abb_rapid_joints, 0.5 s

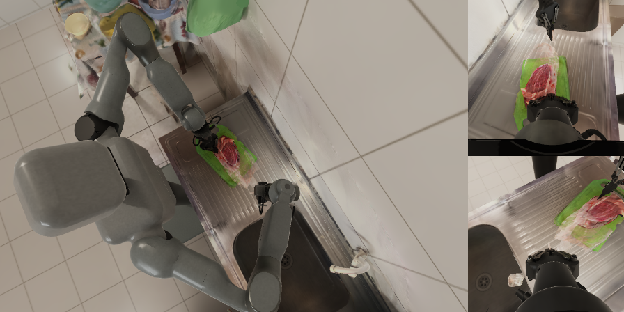R joints 45 39 -102 98 14 22 -65, 386 -214 154, -22 14 -96, 50 87 1, 2. L joints 134 49 -72 -124 -84 29 -7, 321 44 158, 11 -42 -90, -96 -27 1, 0. Camera 295 -212 1365, 7 16 -98, 88 -48 -1
T_ROB_R: MoveAbsJ [45.4,39.4,-102.1,97.5,13.6,21.6,-65.0], vmax, fine, tool0;
T_ROB_R: g_MoveTo 1.8;
T_ROB_L: MoveAbsJ [134.2,48.9,-72.5,-123.7,-84.5,29.4,-6.6], vmax, fine, tool0;
T_ROB_L: g_MoveTo 0.0;

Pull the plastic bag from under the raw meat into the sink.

T_ROB_R: MoveAbsJ [45.4,39.3,-102.1,97.4,13.6,21.5,-64.9], vmax, fine, tool0;
T_ROB_R: g_MoveTo 0.0;
T_ROB_L: MoveAbsJ [134.5,49.1,-72.4,-123.6,-84.3,29.3,-7.1], vmax, fine, tool0;
